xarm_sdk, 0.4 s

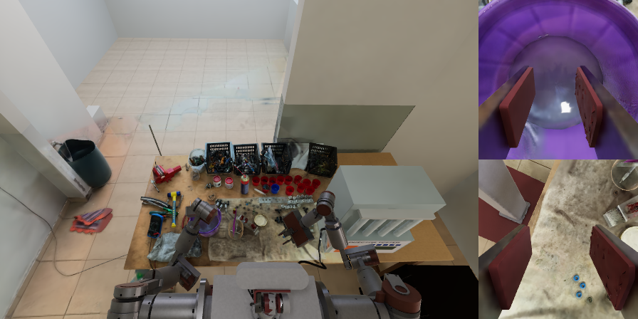R 347 -153 200, -10 45 -89, 92 39 10, 40. L 496 259 153, 31 0 -95, 8 -100 3, 28. Camera -76 77 1323, 64 0 -77, 1 -100 1
right.set_servo_cartesian([346.6, -153.3, 199.7, 173.7, -26.6, 115.8])
right.set_gripper_position(405)
left.set_servo_cartesian([495.6, 259.1, 153.4, 178.3, -18.0, 5.0])
left.set_gripper_position(288)

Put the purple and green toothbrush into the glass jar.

finish()
